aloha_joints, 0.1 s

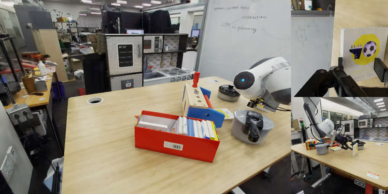R joints -15 16 12 -131 -83 114 52, 510 -231 69, 7 -89 -45, -4 45 -89, 55. Camera 249 639 392, 77 -46 -45, -51 -86 2
[-0.262, 0.279, 0.208, -2.289, -1.451, 1.987, 0.914, 0.63]

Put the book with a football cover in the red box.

[-0.265, 0.250, 0.220, -2.306, -1.416, 2.007, 0.893, 0.62]
